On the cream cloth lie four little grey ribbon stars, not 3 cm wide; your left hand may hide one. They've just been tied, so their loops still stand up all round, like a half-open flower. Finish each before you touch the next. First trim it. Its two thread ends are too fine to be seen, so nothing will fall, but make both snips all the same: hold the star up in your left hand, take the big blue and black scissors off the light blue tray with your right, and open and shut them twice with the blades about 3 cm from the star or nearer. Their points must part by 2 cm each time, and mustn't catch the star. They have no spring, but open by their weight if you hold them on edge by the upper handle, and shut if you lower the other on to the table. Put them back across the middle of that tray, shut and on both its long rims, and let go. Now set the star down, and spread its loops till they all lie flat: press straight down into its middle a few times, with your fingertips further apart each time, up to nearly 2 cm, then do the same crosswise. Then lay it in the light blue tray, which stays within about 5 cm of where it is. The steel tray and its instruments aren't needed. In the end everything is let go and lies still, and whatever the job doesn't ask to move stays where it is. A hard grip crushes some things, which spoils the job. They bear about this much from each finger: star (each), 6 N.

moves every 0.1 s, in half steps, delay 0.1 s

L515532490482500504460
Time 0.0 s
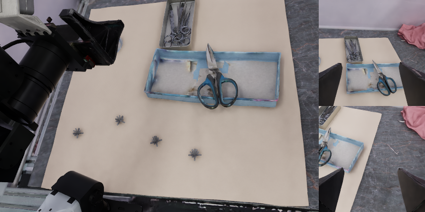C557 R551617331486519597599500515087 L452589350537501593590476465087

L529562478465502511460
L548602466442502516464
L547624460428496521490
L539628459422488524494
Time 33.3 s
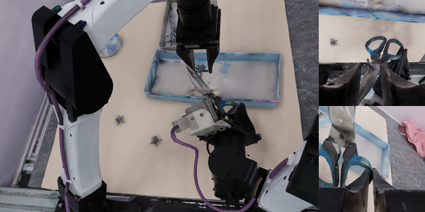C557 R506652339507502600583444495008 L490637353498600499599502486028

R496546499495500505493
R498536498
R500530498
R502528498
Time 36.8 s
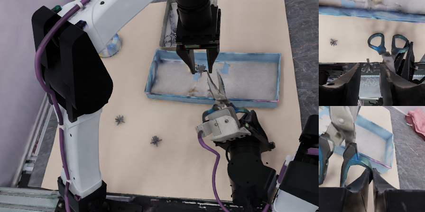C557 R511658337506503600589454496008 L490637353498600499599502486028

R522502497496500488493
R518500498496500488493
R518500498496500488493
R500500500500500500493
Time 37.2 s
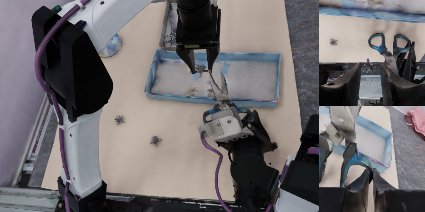C557 R512659337506503600589454496008 L490637353498600499599502486028

hold
hold
R502500504
R504500503
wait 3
R502496500499498492493
R502492502498496484493
R502488502497494476493
R504486503496494470493
R506484501496494466493
R508484501493494465493
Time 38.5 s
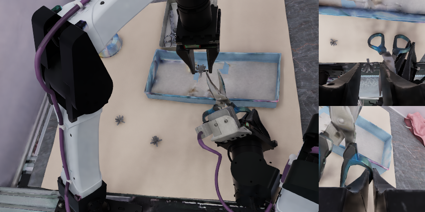C557 R512658337503503600586449499008 L490637353498600499599502486028

R508484501493494465493
R508486501493494465493
R508490501496496472493
R508494499497498480493
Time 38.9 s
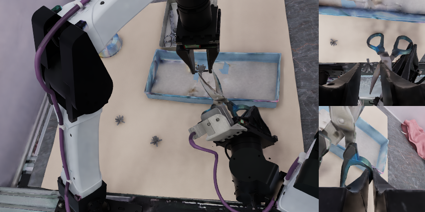C557 R512656338501505600580440502008 L490637353498600499599502486028

R508498499498500486493
R510498497496500488493
R500500500500500500494
hold
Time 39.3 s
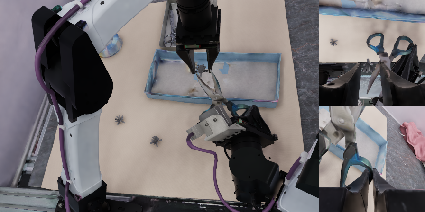C557 R512655338500505600578437503008 L490637353498600499599502486028

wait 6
R494504501501502506493
R486506502502502512493
R476510503502504518493
R472512506503506522494
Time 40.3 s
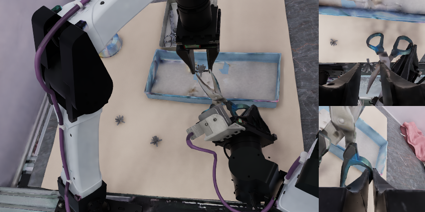C557 R511656338500504600579439503008 L490637353498600499599502486028

R472512504503506522493
R476512501503508522494
R484510498502508518493
R486508498502508514494
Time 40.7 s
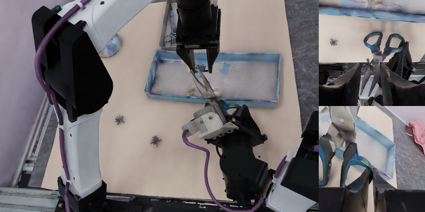C557 R507657340500503600584446501008 L490637353498600499599502486028

R488508498502508512494
R488508500501506510493
R486506500501506508493
R486506500501506506493
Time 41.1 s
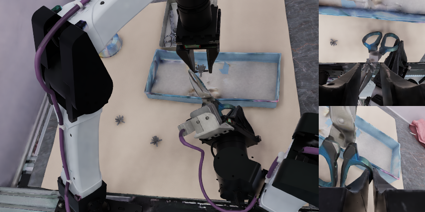C557 R504658340501503600586449501008 L490637353498600499599502486028

R492504497501506504493
R494506497501504504493
R495504495
R495506495
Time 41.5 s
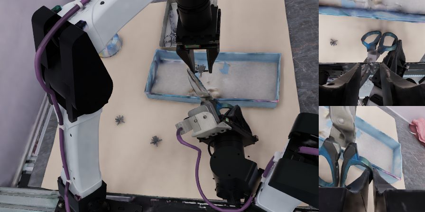C557 R503658341502502600586450499008 L490637353498600499599502486028

R500500500500500500493
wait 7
R504502499
R510502497501500504493
R518502498
R526502497500500500493
R534496496498498488493
R538492495497496478493
R532492496497496476493
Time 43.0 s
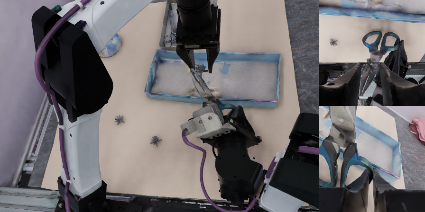C557 R505658340502502600587451499008 L490637353498600499599502486028

R530490496496496472493
R524490497496494472493
R528488496494494471493
R524490497495496474493
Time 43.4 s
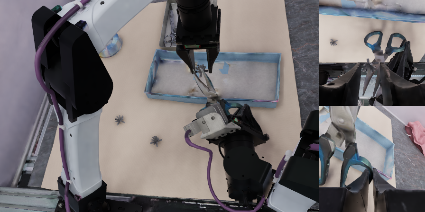C557 R509656340500502600583444501008 L490637353498600499599502486028

R522488497494494471493
R524486499496494466493
R522488499496494470493
R516492498497496476493
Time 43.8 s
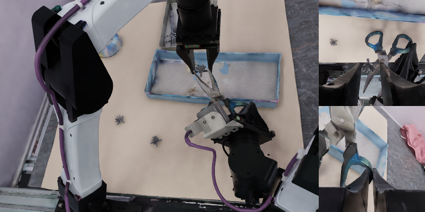C557 R511655340499504600578437503008 L490637353498600499599502486028

R510496499498496484494
R508498499496498488493
R500500500500500500493
hold
